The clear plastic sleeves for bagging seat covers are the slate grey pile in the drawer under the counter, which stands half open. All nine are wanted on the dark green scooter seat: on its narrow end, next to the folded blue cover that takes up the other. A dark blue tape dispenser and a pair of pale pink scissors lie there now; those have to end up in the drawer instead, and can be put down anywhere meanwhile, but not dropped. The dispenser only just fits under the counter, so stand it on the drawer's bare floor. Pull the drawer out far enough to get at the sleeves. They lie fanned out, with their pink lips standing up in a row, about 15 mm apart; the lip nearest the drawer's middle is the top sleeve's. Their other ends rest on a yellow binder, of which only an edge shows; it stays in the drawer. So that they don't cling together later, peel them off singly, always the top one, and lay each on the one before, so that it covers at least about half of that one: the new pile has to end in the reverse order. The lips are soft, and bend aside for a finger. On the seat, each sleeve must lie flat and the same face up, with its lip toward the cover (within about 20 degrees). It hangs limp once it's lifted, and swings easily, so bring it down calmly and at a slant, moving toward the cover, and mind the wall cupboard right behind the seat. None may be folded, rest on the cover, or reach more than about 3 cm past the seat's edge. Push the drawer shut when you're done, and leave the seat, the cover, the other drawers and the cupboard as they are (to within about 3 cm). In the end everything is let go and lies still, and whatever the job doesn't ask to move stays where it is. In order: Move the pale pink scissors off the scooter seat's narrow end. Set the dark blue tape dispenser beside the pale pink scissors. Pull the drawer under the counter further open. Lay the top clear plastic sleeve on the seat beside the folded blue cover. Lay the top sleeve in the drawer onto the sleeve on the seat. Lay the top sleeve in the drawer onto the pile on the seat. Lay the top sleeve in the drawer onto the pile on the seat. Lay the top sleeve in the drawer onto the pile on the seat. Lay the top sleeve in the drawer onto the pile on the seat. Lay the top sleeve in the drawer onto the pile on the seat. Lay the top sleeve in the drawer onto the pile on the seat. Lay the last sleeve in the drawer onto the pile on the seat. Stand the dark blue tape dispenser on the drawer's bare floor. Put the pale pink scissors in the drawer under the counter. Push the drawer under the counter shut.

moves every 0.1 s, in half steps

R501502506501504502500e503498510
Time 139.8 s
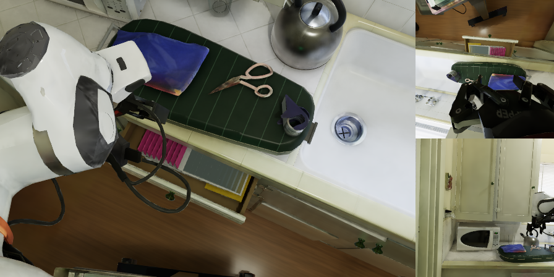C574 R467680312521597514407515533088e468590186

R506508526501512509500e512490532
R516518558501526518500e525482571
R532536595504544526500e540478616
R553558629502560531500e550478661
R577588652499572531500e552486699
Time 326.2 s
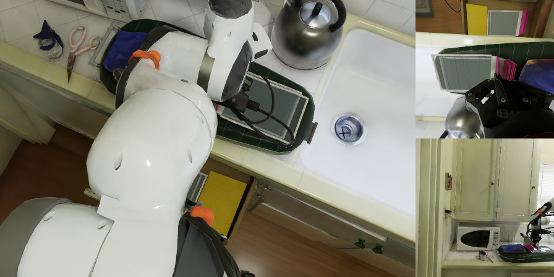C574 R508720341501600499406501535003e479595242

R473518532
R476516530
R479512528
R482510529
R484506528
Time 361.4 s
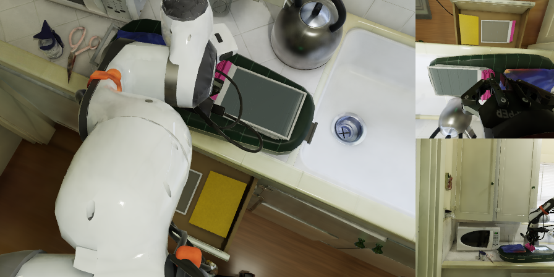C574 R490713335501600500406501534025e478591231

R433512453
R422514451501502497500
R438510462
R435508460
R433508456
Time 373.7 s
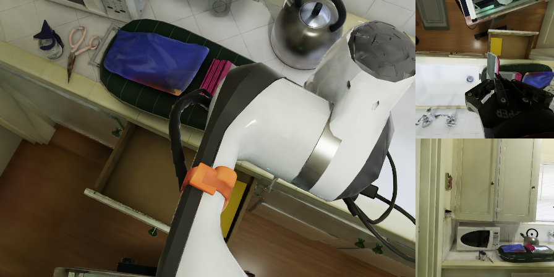C574 R540668295498600501407497536003e484589189

R605490561499502494497
R607490564499502494497
R599488562
R603490565497502495497
R605492568497502495497
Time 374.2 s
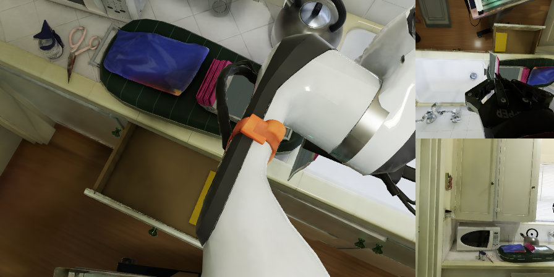C574 R555669301497600501407497536003e487588202

R599492565499502494497
R580506581499502494497
R558520596498502492497
R543520589498502492497
R511526582496502493497
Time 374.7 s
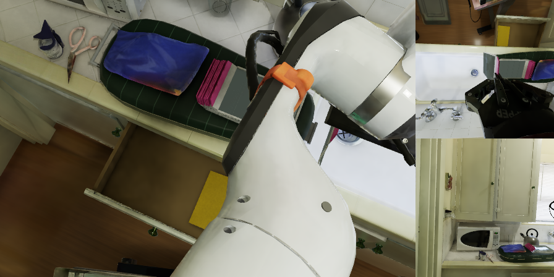C574 R562672311497600501407497536003e489588217

R484528575498502492497
R460528570499502494497
R470516555500504493497
R462522550501504495497
R458530548501506495497
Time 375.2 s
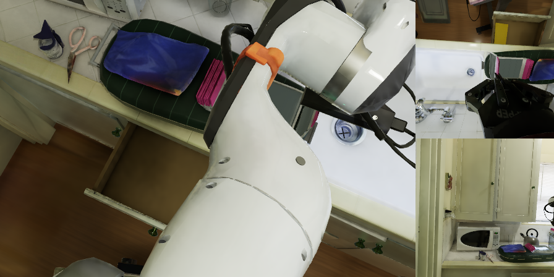C574 R554678319497600499406498534003e488589222

R448540549501506495497
R460534542501508495497
R458540543501506495497
R458544543501508495497
R451552547501508495497
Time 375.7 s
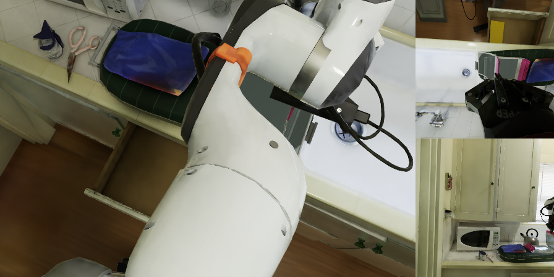C574 R544685324498600499406498534003e487589223

R462544541501506495497
R458548543501506495497
R456550547501506495497
R449558548502506496497
R461548544502506496497
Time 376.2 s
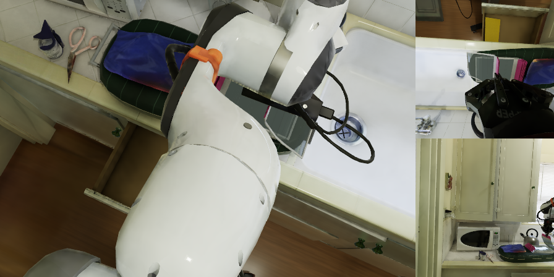C574 R533695329498600499406498534003e485590227

R459550545501506495497
R456554547501506495497
R448560549502506496497
R458550543502506496497
R455552545502506496497
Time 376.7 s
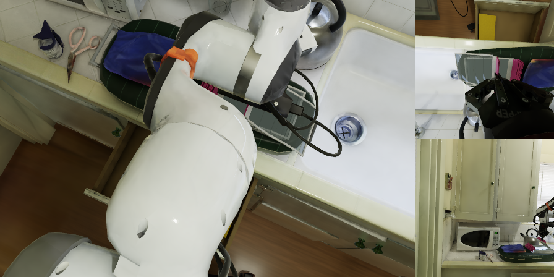C574 R524704333498600499406499535003e483591232

R451554547502506496497
R446558550502506496497
R456552544501506495497
R462548541501506495497
R468544537502506496497
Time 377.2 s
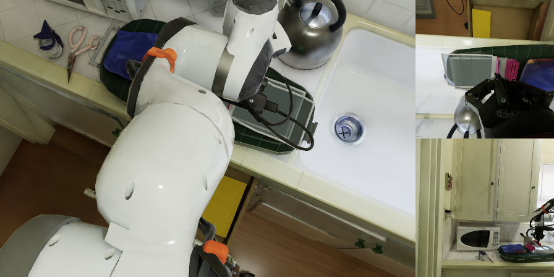C574 R514713338499600499406499535003e481593237

R470538536502506496497
R475534533502504496497
R479530531
R482526529
R484524528501506497497
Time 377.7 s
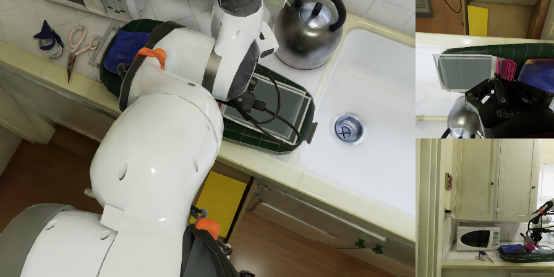C574 R510717340499600499406499535003e480594240

R486522527501506497497
R487522529501506497497
R487522529502506496497
R491520528502506496497
R493516527
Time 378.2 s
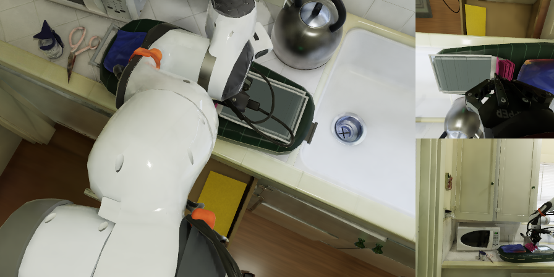C574 R508719341499600499406499535003e479595242

R495512524
R497510523
R499510522
R499510522
R499508522
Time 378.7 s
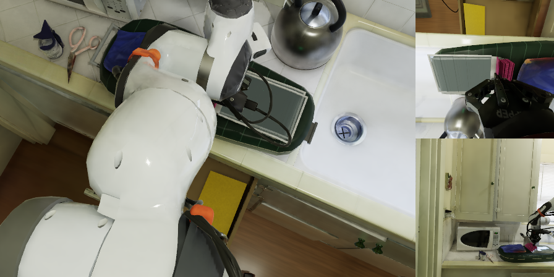C574 R507720342499600500407500537003e479595242

R501506518
R502502515
R503500510
R505498504
hold
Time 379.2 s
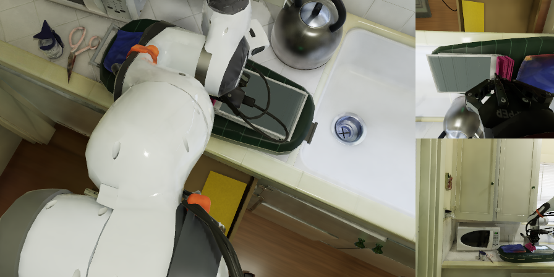C574 R507721344500600500407500537003e479596244

R502498496
R502498496
R502498496
R502498496
R502498496
R502498496
R502498496
R502498496
R502498496500498500527
R502496496500498500527
R501478495500498500525
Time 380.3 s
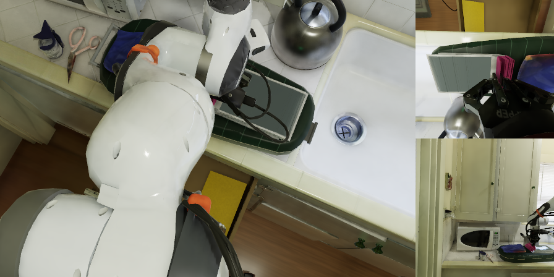C574 R507721344500600500407500538017e479596244

R499460494500498500517
R480428493498498501508
R464402491
R437420495497492499500
R414448500496488498500
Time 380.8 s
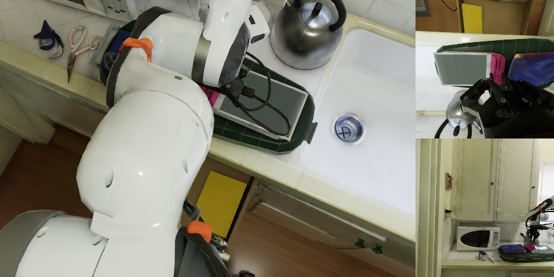C574 R503709346499600502407498536030e479593239

R402482502496486498500
R398506504495486496500
R402516507495486496500
R405518507494486494500
R434518506494490494500
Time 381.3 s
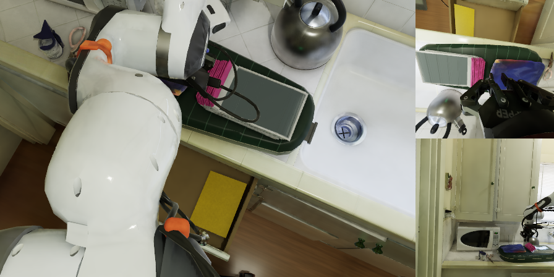C574 R484708348498600502404497527030e476593237

R436518510494492494500
R433518516497492495500
R420518522497490495500
R434516518497492495500
R429518521497490495500
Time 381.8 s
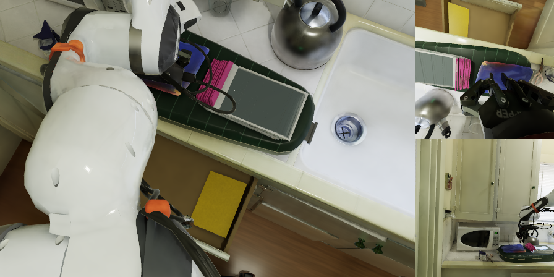C574 R471709349498600501402497520030e473594240

R425518523497490495500
R415518525499490494500
R432516522499492494500
R427518522497492495500
R425520523499490494500
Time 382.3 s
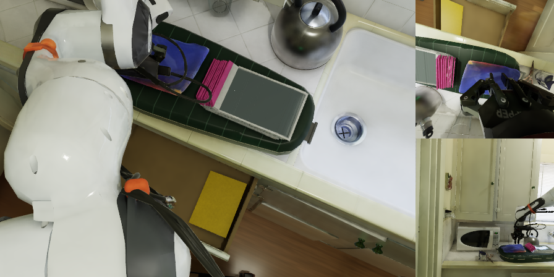C574 R457711352498600501401497514030e469596243

R416520526497488495500
R433518521497492495500
R429518521497492495500
R424520521497490495500
R414520523497490495500
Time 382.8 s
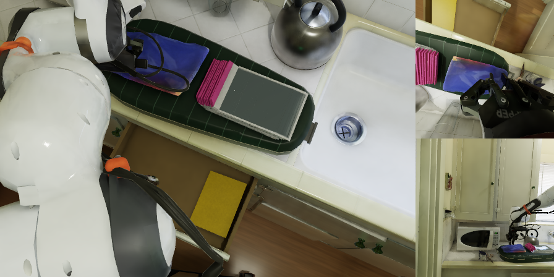C574 R444713356497600502400497507030e465598247

R431518517496492493500
R428518519496490493500
R424520521496488493500
R416520526496486493500
R433518521496490493500
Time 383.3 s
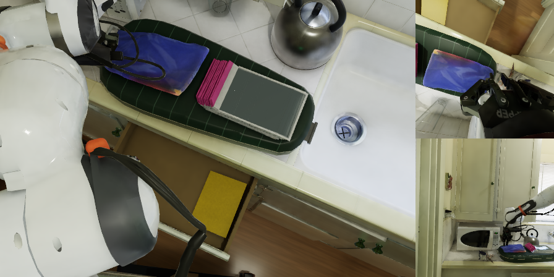C574 R429715359497600502400497499030e461602251

R431522524496490493500
R429524530496490493500
R418526534496488493500
R436522529496490493500
R431526533498492492500
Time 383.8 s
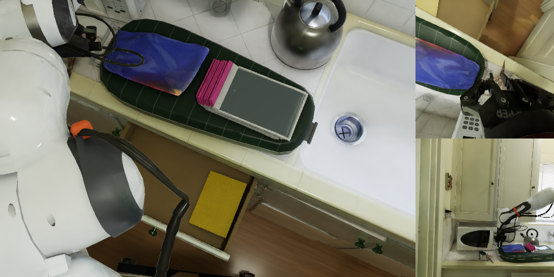C574 R416717364497600501400497492030e456608257

R429526537498492492500
R419528543498490492500
R435526536496494493500
R434528541496492493500
R432530547498492492500
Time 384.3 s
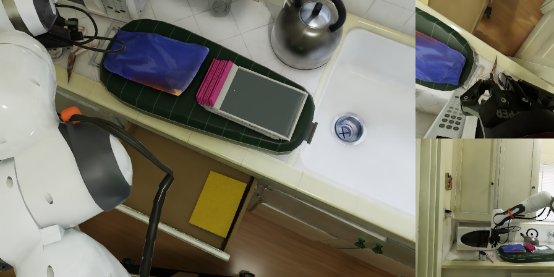C574 R404720370497600501401497487030e450616263

R428530551499490494500
R437530544499492494500
R443530538499492494500
R451528536498492492500
R456524533499492494500
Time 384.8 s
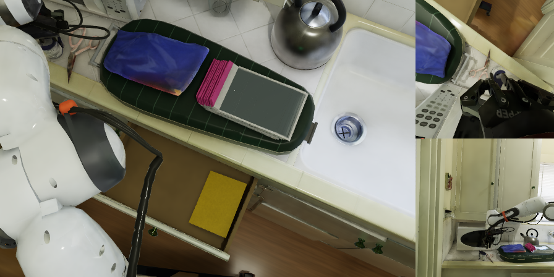C574 R394723376497600500402498483030e446627270

R459520529499492494500
R466518525499494494500
R470518520499494494500
R473516518499494494500
R476516514499494494500
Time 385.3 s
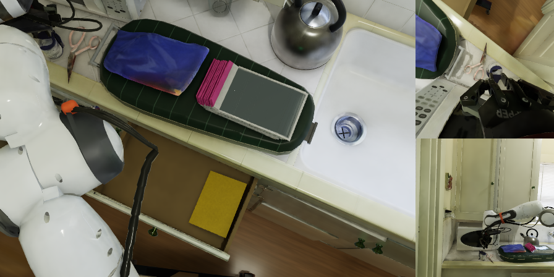C574 R389724380498600500402498481030e443636273

R478516513499494494500
R477516511499494494500
R482516508499494494500
R487514505500494496500
R492514502500494496500
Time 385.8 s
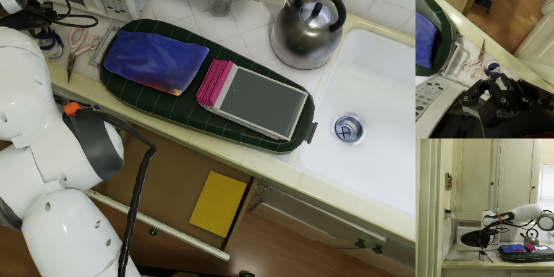C574 R387725382498600500402498480030e442642275

R495510499499496494500
R496508498499496494500
R495508496499496494500
R495510496
R496508498
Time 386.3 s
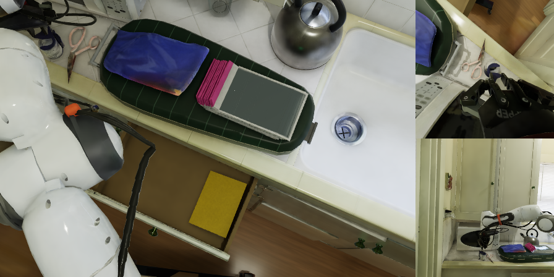C574 R386726382500600500402500478030e441644276

R497506499
hold
hold
hold
hold
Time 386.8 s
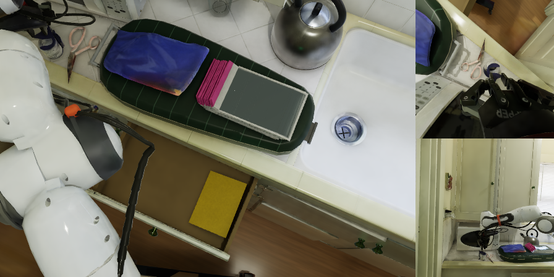C574 R386726382500600500403500477030e441645276

hold
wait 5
R503514498500502500540
R503528498500502500540
R503546498500504500540
R503558501501504502535
